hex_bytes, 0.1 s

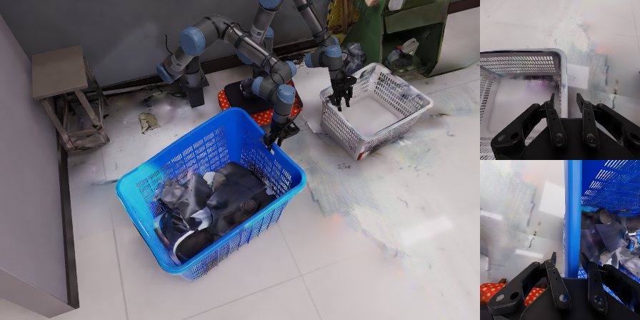R 144 1295 973, -10 98 -16, -81 -17 -56, 54. L 527 1342 1260, 30 85 -43, -85 3 -53, 49. Camera 1650, -1 82 57, 100 1 0

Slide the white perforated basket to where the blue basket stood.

7FF80680C80080080065C8008008008008008006FB
